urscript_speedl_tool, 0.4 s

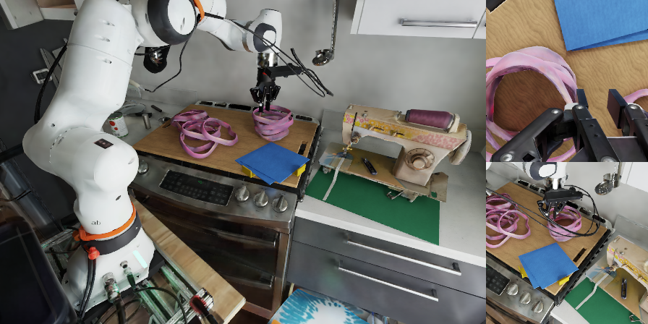R 82 430 968, -3 99 -10, -85 -8 -52, 28. Camera 646, -1 59 81, 100 2 0

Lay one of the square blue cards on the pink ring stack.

speedl(in_tool([0.139, 0.006, 0.012, 0.02, -0.06, 0.68]), a=5)
rq_move(174)
